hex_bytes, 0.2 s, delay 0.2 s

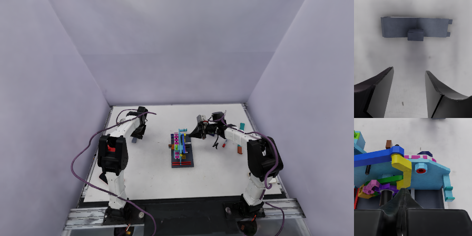R 80 730 438, -98 20 -5, -5 2 100, 0. L -251 809 489, -41 90 18, 15 -13 98, 47. Camera 878, 0 79 62, 100 0 0

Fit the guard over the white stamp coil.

800800800800800800FFF8028007F97FE8147EF841
